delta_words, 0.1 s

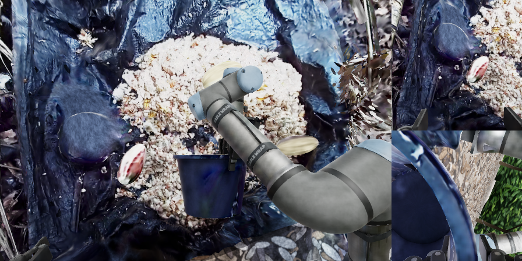R 112 821 151, -5 33 -94, 34 -88 -33, 38. L -341 535 -64, -12 88 46, 96 -3 29, 88. Camera 1057, 0 95 32, 100 0 0

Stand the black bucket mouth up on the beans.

R near 5 close 38
